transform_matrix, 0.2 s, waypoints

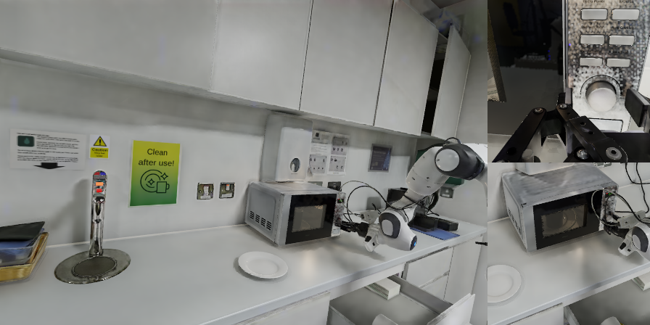R 666 -134 88, 99 10 -10, 10 -100 -1, 60. Camera -116 964 474, 86 -51 -9, -50 -86 11
matrix: 0.105 0.099 0.990 0.666 -0.002 -0.995 0.099 -0.134 0.994 -0.012 -0.105 0.088; gripper: 0.060

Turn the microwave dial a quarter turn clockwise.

matrix: 0.104 0.079 0.991 0.669 0.005 -0.997 0.079 -0.136 0.995 -0.003 -0.104 0.087
